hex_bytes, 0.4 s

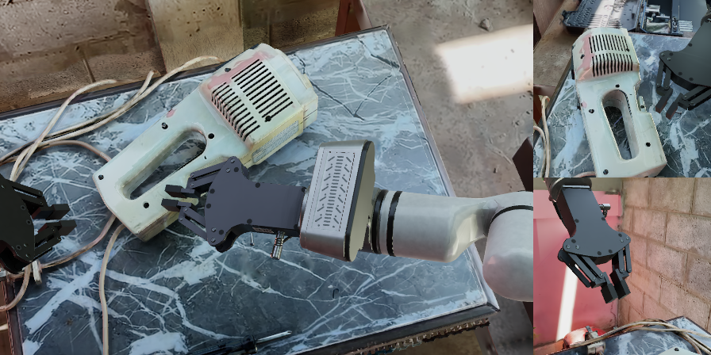R -90 691 257, -93 30 21, 21 -5 98, 10. L -193 661 225, 60 74 30, 44 0 -90, 13. Camera 790, 0 93 38, 100 0 0

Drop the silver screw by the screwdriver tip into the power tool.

71D87B6E3859483823C1F800800800800800800CEC
